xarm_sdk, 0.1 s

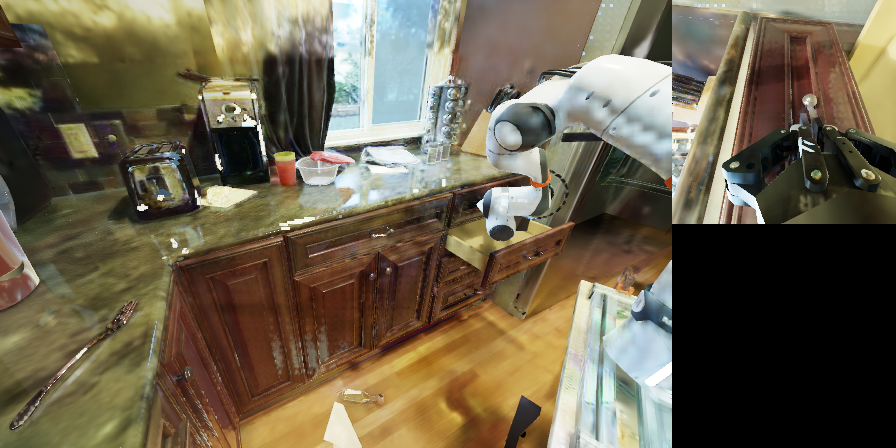R 418 -623 -125, 27 -96 -5, -9 2 -100, 9. Camera 205 602 336, 62 -62 -48, -72 -70 -3
arm.set_servo_cartesian([417.6, -623.2, -124.6, -92.6, -4.4, -164.0])
arm.set_gripper_position(85)

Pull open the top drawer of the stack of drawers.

arm.set_servo_cartesian([360.5, -600.6, -126.5, -93.3, -4.2, -165.1])
arm.set_gripper_position(5)
